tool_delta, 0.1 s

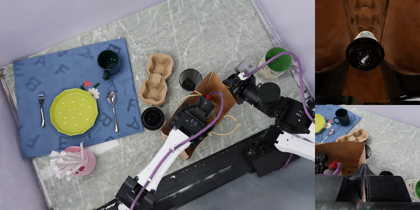R 215 1004 296, -67 38 64, 69 0 72, 3. L 93 1147 148, 14 98 15, 75 -1 -66, 73. Camera 1309, -1 98 21, 100 1 0

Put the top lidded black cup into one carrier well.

R500500500500500500499 L498503515501502500498
